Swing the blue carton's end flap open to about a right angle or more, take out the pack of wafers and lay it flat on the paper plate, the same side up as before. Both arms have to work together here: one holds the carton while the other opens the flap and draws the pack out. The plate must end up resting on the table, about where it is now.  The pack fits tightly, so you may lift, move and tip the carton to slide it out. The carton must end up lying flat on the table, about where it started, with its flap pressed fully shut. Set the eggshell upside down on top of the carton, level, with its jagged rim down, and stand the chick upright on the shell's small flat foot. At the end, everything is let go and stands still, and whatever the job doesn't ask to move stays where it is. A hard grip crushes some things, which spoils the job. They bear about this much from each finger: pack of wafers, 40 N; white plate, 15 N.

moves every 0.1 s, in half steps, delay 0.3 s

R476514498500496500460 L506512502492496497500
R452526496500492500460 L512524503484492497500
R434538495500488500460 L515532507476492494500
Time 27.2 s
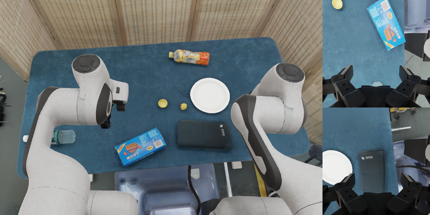C565 R576717335499600500493499400085e571632217 L449716340499600500498500400085e446630224

R436538495500490500460 L517530509478492494500
R438536495500490500460 L517526507478492494500
R462522499500494500460 L510516503488494497500
R462522499500494500460 L512516505486494497500
R454526498500490500469 L514520503482492497500
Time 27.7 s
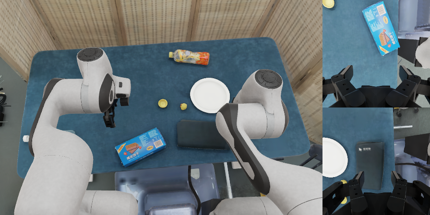C565 R562725333499600499503499400041e572631218 L452723341504598483505482402085e447626237

R432540494500488500478 L518532505476492496500
R456526496502494500488 L511520511486494497500
R464522497500494502500 L512514505486494497500
R454526496500492500500 L514518501482492495500
R432540494500490500500 L516534505476492494500
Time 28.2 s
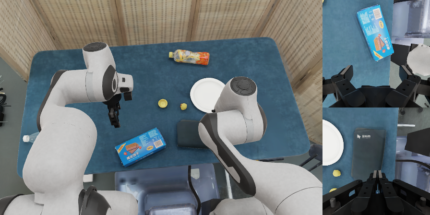C565 R550732332500600500510500401001e573629222 L455730342508595469510468406085e447624251

R456526498 L509524509486494497500
R462520499500494502499 L510514505488494497500
R454524496500490500499 L514514501484492495500
R432540492500488500499 L518530505476492494500
R458526499 L511524511486494497500
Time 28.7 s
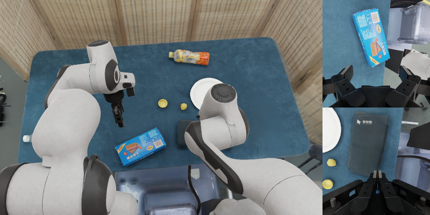C565 R539738332499600500517500401001e572627228 L458735343514589457515455412085e447624265

R462520501500494500499 L511516509486494497500
R452524498500490500499 L514514501484492497500
R430540492498488500499 L516530505476492494500
R458526497 L509524509486494497500
R464520501500496500499 L509516507486494497500
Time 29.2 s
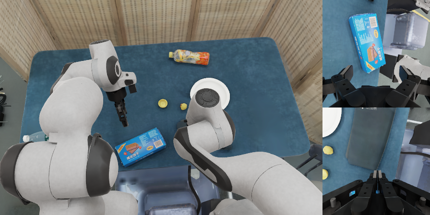C565 R526745330500600500527500404001e570625236 L462741343520581445518441421085e447626277

R452524498502492500499 L512514503484492495500
R432542492500488500499 L515530507476490494500
R460528499500494500499 L509524509486494497500
R468524501500494500499 L509518507486496497500
R460530495500492498499 L514520501484492495500
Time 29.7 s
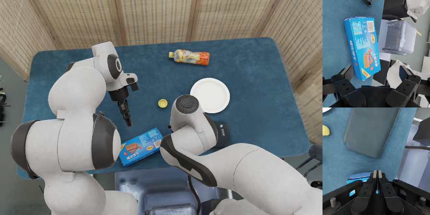C565 R512754328500600500534500406001e566624247 L465748344528570434521429433085e447630290

R443546489500490500499 L516536503478490494500
R462534497 L507530507486494497500
R482524501500496500499 L506518504490498497500
R486524495 L506518500492496497500
R481530492500496498499 L506532497488496497500
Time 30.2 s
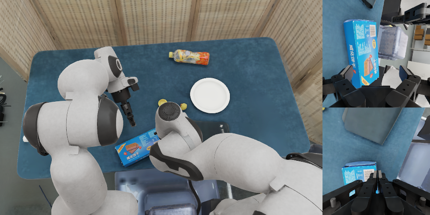C565 R502762327499600500540500408001e560624259 L467756345534559427522419445085e446637303

R484526495 L502530498492496497500
R488516499 L502514502494498498500
R490514499500498500499 L502508500
R492514497 L502512500494498500500
R492514497 L504514500
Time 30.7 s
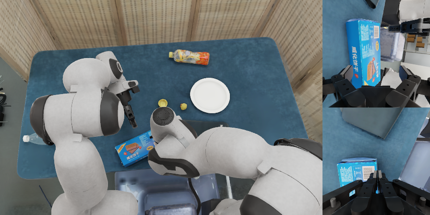C565 R498767326500600500543500410001e558625266 L468761344537554424522416451085e446642310

R492512497 L504512500496498498500
R490514497500498500499 L502512500496498498500
R494508500 L502508500
R496502500
L502496502
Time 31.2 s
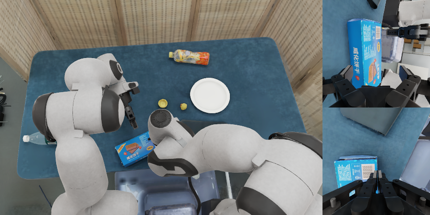C565 R497771325500600500544500410001e556626269 L469764344538551423522414455085e446644312

hold
hold
hold
hold
R500504502
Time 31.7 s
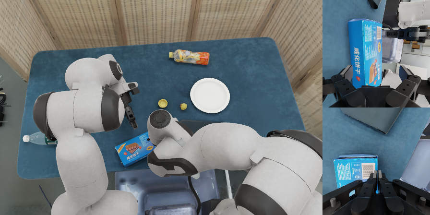C565 R496771325500600500544500410001e556627271 L469765344538550422522413455085e446645313

R500510502
R500514502
R498516504
R498512504
R498508504
R500506502
R500508502
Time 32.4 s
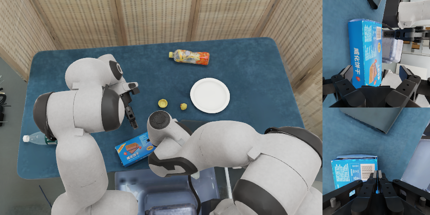C565 R496774325500600500544500410001e555627273 L469765344538550422522413455085e446645313

R500510502
R500510502
R500506502
R500506502
R500508502
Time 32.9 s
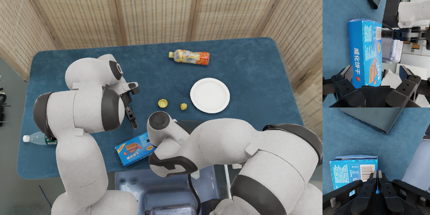C565 R496775325500600500544500410001e555628274 L469765344538550422522413455085e446645313

R500510502
R500500500
hold
hold
hold
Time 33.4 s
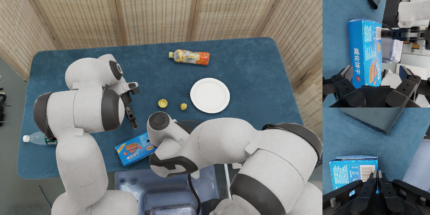C565 R496775325501600500544500410001e555628275 L469765344538550422522413455085e446645313

hold
R500506500
R500510500
R502510494
R505510490
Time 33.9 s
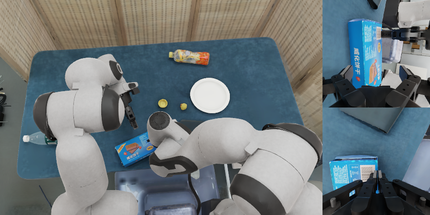C565 R496775325500600500544500410001e555628275 L469765344538550422522413455085e446645313

R507510485
R510510481
R512510475
R514510475
R514512475
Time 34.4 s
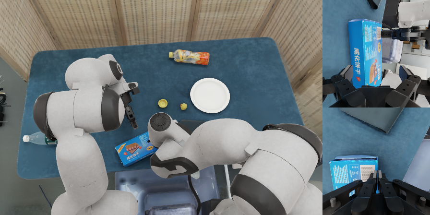C565 R496775325499600501544501410001e555628274 L469765344538550422522413455085e446645313

R512512477
R512512479
R512512479
R507510487
R502506494
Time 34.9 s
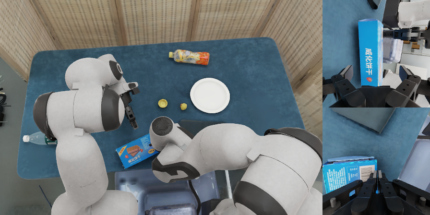C565 R498776321500600501544501410001e555627271 L469765344538550422522413455085e446645313

hold
hold
hold
hold
hold
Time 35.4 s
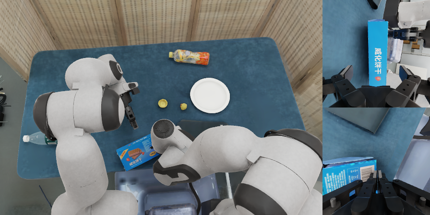C565 R499776319500600500544500410001e555627271 L469765344538550422522413455085e446645313

hold
L510512477500500500495
L520524455500498500495
L527532444
L522524456
L512512477
L509510483
L508512481
L510514479
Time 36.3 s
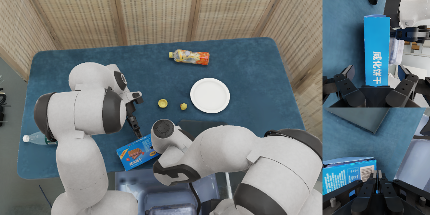C565 R499776319500600500544500410001e555627271 L473770334539550422522413456080e447643311

L507508487
L505504490
L505504490
L505508486
L507508487
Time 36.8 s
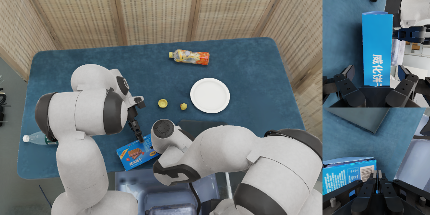C565 R499776319500600500544500410001e555627271 L475772331539550422522413456080e448643311

L507508487
L505506490
L502502494
hold
hold
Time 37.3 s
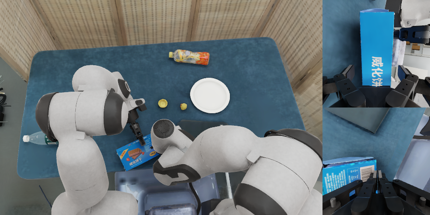C565 R499776319500600500544500410001e555627271 L477774328539550422522413456080e448643311

hold
hold
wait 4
L500500500500500500460
L500500500500500500460
L500500500500500500460
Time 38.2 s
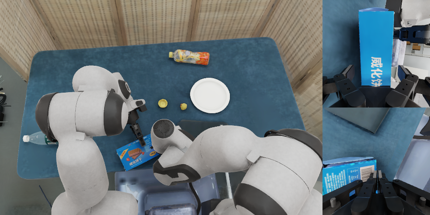C565 R499776319500600500544500410001e555627271 L477774328539550423522413455080e448642310

L500500500500500500460
R511480507 L500500500500500500460
R525454514496502500499 L500500500500500500460
R544448526490508503499 L500498498498500500460
R550458532483514507499 L500498502500500500460
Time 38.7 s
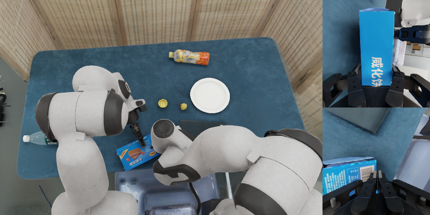C565 R500776319500600500544500410001e556626269 L477775328539550423523414455043e448642310

R551478536479514508499 L500498502500500500460
R549476542477514508499 L500494502
R543470538477516510499 L498492500
R536474531481514509499 L498492500
R524478528479516508499 L498488498
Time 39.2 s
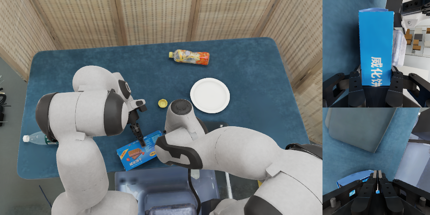C565 R512766328494599486534489406001e561624263 L477774328539550423522413455042e448642310

R508480525473520510499 L498484498
R496480528469522514499 L498478500
R490482527471522514499 L498480500
R480484520471522512499 L496480498
R480482520471522510499 L496478498498502500490
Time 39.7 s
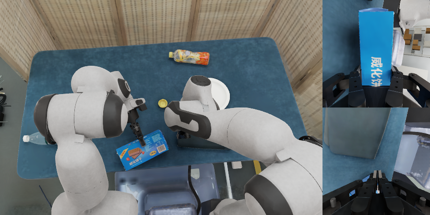C565 R518760335481592467519470406001e563626270 L477770328539550423522413455042e448641308

R486480525471522512499 L492472503496502500490
R488482525471522512499 L489470509494502500490
R484482521471522512499 L483470517490502497490
R484482521471522512499 L478470518488504495490
R484480523471522512499 L476474522486504495490
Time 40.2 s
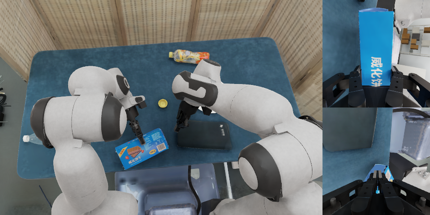C565 R514755341463578450504448415001e564629284 L476764328539548421521412457042e448639307

R486482523471522512499 L476476522486504495490
R484482525471522512499 L478474522484504495490
R486482523471522512499 L476474524484504495490
R486480523471522510499 L476476524486504495490
R486480523471522510499 L476476522486504495490
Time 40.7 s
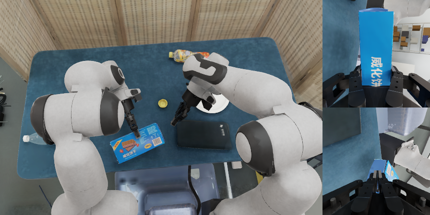C565 R509751346443558442495427432001e566635295 L471757333539536415516407468042e445643311

R484482523471522512499 L478474520487504493490
R486482523471522512499 L478474522487504493490
R488482525471522512499 L476476524486504495490
R486480525471522512499 L476476524484504495490
R484482523471522512499 L476476524484504495490
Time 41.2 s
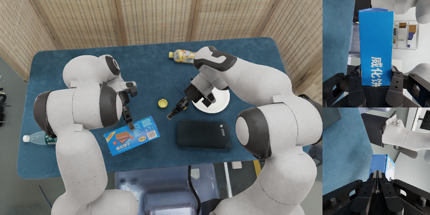C565 R506746352426536443491411456001e569640303 L466750339538523410510403479042e443650318

R486484521471522512499 L476476522486504495490
R473484512471522512499 L476474522486504495490
R462488503473522510499 L478474522486504495490
R468496495484512505499 L487488515492504495490
R477500492490508503499 L491494511496502498490
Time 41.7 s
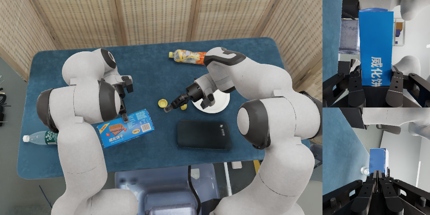C565 R502742358412513454495402482001e572644308 L460743344536509407504400492042e440657323

R480496496492508503499 L494492505496502498490
R477498490492508503499 L491490507
R479500490494504502499 L491496507496502500490
R484498495494504502499 L494498503
R486498495494504502499 L496496504496502500490
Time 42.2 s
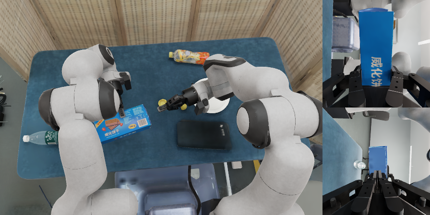C565 R494741356408504462498400494001e572645309 L458740347535503406501400497042e439661326

R487500493494504502499 L496496506
R484500495494504502499 L494496505496500498490
R488500497496504502499 L494498503
R494500498
hold
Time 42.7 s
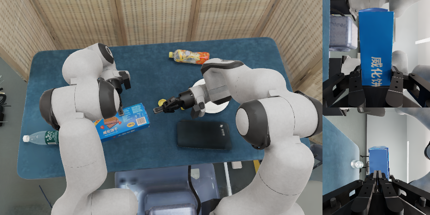C565 R491741355406500465500400499001e571645309 L457739348534501406501400499042e439662327

hold
hold
hold
hold
hold
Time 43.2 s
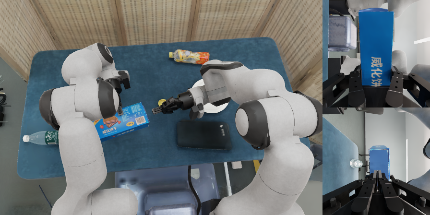C565 R490741355406499466501400500001e571645309 L456738348534500406500400500042e438663327

hold
R492500495498500500540
R485500491498500500540
R479502488500500500540
R479502490500502500540
R483500491500502500536
R483500491500502500527
R483500491500500500518
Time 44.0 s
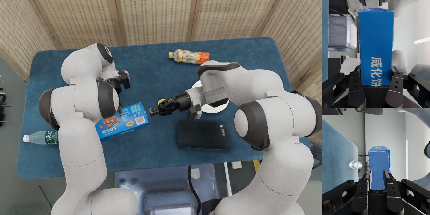C565 R486741353406499466501400501033e570645308 L456738348534500406500400500042e438663327

R481502492500500500508
R482502495
R484504497
R486504495
R486506495
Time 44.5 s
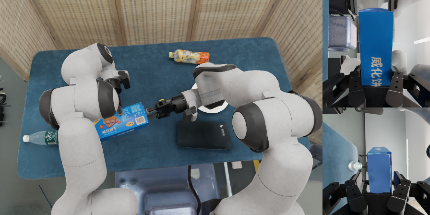C565 R482741351406499466500400501060e568644308 L456738348534500406500400500042e438663327

R492506497
R496508500
R500510502
R500510502
R504510502
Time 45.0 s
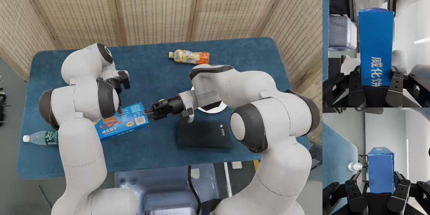C565 R479742350406499466500400501060e567644308 L456739348534500406500400500042e438663327

R508508505 L502496500
R514510505 L502496500
R517512507
R523516508 L498496500
R525518508 L496496500
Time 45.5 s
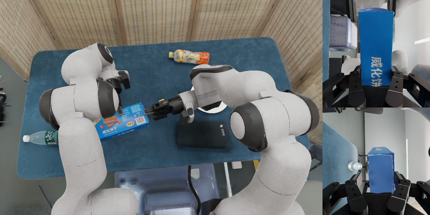C565 R480742350406499466501400501060e568645309 L457739348534500406500400500042e438663327

R527524508 L496498500
R526524506
R520530504
R516536501
R508546499
